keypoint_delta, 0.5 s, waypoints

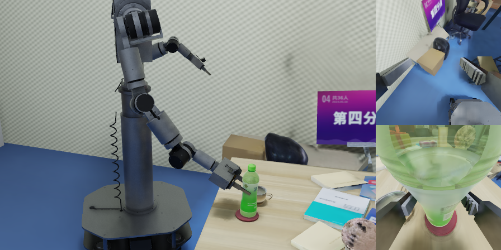R 238 798 1463, 83 44 -34, -38 0 -92, 50. L 122 600 2611, 72 68 14, 20 -1 -98, 78. Base. Camera 916, 0 34 94, 100 0 0

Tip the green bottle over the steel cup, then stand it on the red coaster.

R500500500510501525488501474 L500500500500501500500500500
